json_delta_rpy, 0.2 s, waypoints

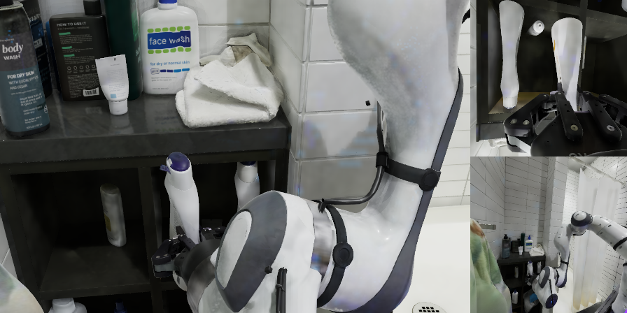R 533 355 162, 97 1 -25, -2 100 -4, 22. Camera -39 474 599, 84 -28 -47, -31 -95 0

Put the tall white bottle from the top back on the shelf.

{"arm": {"position": {"x": 17.3, "y": 1.6, "z": -24.0}, "rotation": {"roll": 1.7, "pitch": -2.1, "yaw": -0.9}, "grip": 0.00}}
